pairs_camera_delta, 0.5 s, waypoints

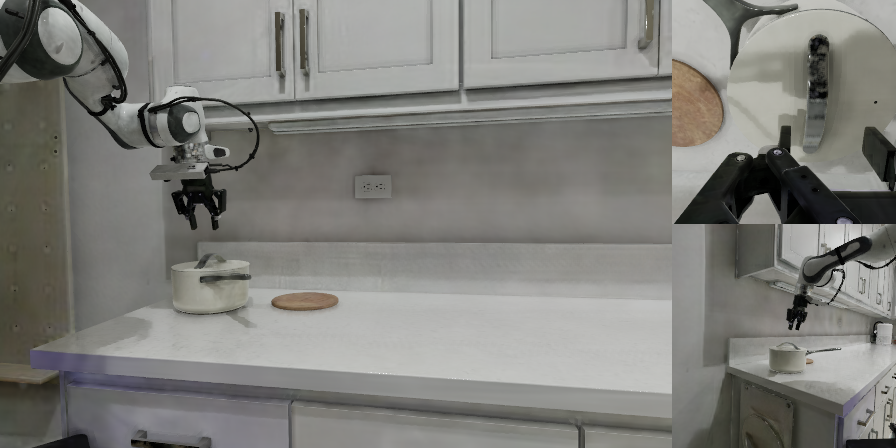R -342 6 1126, 8 95 29, -98 2 21, 55. Camera 276, -1 -100 -5

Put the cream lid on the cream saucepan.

position x=-5 y=-22 z=-22 rotation rx=+0.1 ry=-0.9 rz=+0.8 grip=-1
